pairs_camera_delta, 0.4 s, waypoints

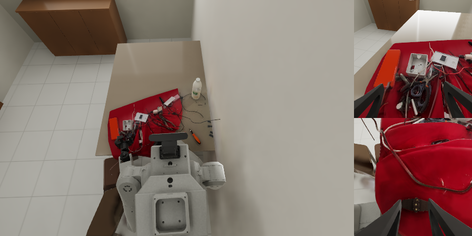R -201 228 1495, -71 27 65, 8 -88 46, 40. L -445 156 1381, -29 -64 71, 95 -28 13, 89. Camera 1489, -1 -46 -89

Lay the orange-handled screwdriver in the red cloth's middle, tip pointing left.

R: position x=+0 y=-14 z=-27 rotation rx=+0.3 ry=+0.1 rz=+0.5 grip=+26 | L: position x=+0 y=-1 z=-1 rotation rx=-0.2 ry=+0.0 rz=-0.1
